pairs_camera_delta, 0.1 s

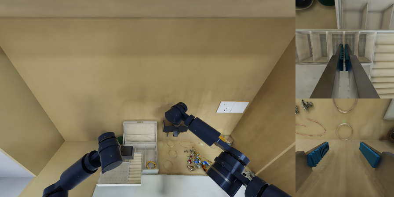R 180 270 746, 0 73 69, -100 1 -1, 66. L -154 363 602, 0 69 72, 100 -1 1, 3. Base. Camera 716, 0 -85 -52

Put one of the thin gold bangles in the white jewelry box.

R: position x=+1 y=+4 z=+6 rotation rx=+0.1 ry=+0.3 rz=+0.3 grip=-1 | L: position x=+0 y=+0 z=+0 grip=-3 | base forward=+0 left=+0 turn_left=+0.0
